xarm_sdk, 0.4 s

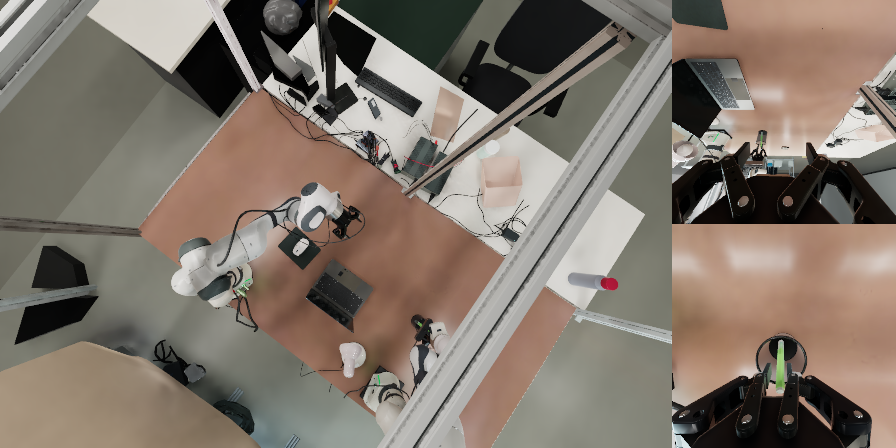R 383 -488 121, -1 0 -100, 100 2 -1, 28. L 569 142 354, 1 -65 -76, 100 2 0, 86. Camera 455 166 1528, 7 5 -100, 59 -81 0
right.set_servo_cartesian([382.9, -487.6, 120.6, -179.7, 0.1, 91.4])
right.set_gripper_position(276)
left.set_servo_cartesian([568.8, 142.1, 354.1, -179.9, 40.2, 91.4])
left.set_gripper_position(844)

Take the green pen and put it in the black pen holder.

right.set_servo_cartesian([383.1, -487.5, 162.3, -179.8, 0.1, 91.4])
left.set_servo_cartesian([568.5, 142.2, 354.3, -179.8, 40.3, 91.4])
left.set_gripper_position(847)
